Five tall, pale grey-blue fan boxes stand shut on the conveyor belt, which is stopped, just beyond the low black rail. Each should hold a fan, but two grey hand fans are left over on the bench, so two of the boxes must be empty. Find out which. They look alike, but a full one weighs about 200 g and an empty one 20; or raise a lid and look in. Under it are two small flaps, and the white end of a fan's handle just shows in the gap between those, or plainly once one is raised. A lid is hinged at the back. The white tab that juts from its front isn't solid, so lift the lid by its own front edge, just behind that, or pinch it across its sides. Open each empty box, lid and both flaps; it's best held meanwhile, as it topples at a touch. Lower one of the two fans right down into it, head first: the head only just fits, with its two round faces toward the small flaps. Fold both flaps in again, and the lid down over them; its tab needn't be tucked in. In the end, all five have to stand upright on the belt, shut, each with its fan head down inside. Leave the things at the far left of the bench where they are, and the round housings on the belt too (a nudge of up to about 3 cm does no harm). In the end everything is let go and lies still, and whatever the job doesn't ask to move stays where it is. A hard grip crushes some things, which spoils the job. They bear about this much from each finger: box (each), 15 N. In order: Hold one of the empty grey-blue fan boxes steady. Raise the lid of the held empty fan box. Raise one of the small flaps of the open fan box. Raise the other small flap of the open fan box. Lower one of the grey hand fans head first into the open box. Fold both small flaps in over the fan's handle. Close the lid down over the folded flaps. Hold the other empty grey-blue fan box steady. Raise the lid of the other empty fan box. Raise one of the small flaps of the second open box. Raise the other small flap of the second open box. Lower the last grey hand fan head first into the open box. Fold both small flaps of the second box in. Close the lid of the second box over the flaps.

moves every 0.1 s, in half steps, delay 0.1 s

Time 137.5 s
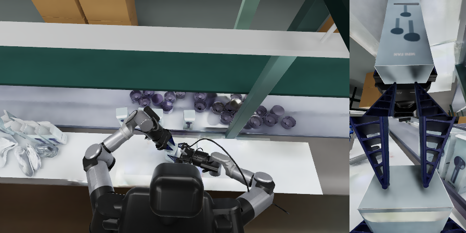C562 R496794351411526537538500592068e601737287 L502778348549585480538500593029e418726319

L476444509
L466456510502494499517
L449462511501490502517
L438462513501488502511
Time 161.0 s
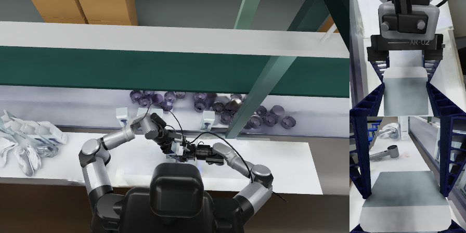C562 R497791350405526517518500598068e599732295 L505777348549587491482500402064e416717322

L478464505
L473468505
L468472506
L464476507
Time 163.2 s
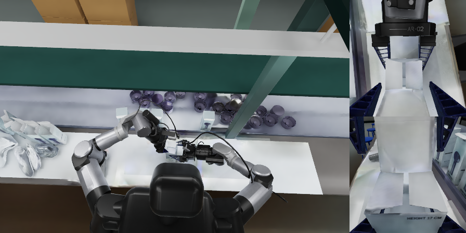C562 R497791350405526517518500598068e599732295 L498773348549587492484500401072e410716320

L510512484500502500494
L508512485500500500494
L506514482500500500494
L504510489500502500494
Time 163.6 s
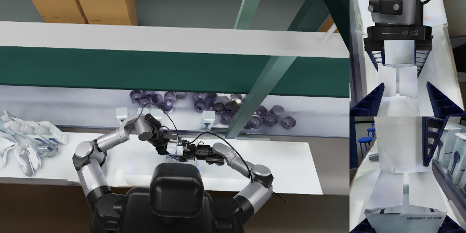C562 R497791350405526517518500598068e599732295 L500775345549587492483500401064e411717319

L504510492500502500494
L504510492500500500494
L502510490498500501494
L504510492498500501494
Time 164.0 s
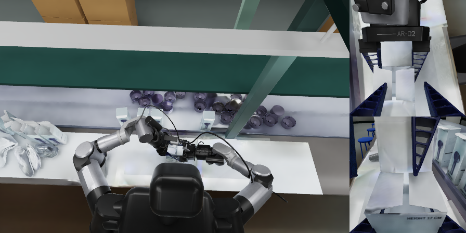C562 R497791350405526517518500598068e599732295 L500776343549587491483500401055e410718319

L502510493500500500494
L502508493500500500494
L500506494500500500495
hold
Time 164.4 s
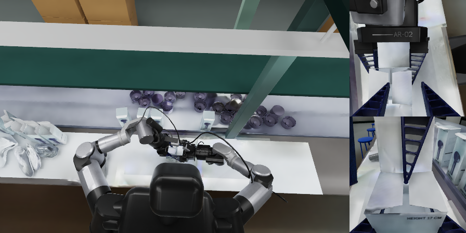C562 R497791350405526517518500598068e599732295 L501778343549587492483500401048e411719319

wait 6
L500504500
L500508500
L500512500
L500516500
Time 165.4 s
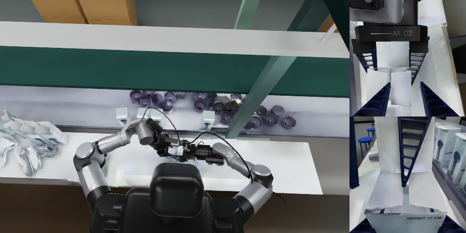C562 R497791350405526517518500598068e599732295 L501779342549587492483500401047e410720318

L500512497
L500504494
L499500493
L499500493
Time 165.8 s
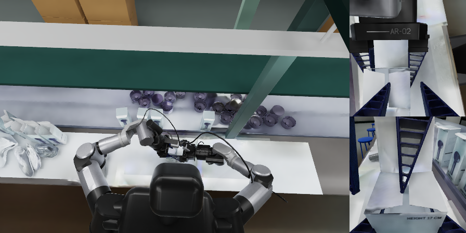C562 R497791350405526517518500598068e599732294 L501781342549587492483500401047e410721318

L499492493
L498484491
L497476487
L497472481
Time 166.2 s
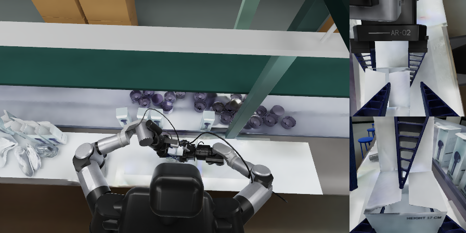C562 R497791350405526517517500598068e599732294 L500778341550586493484501401047e409720318

R503504500 L497476471
R501504502 L496480464
L494480468
L496478477
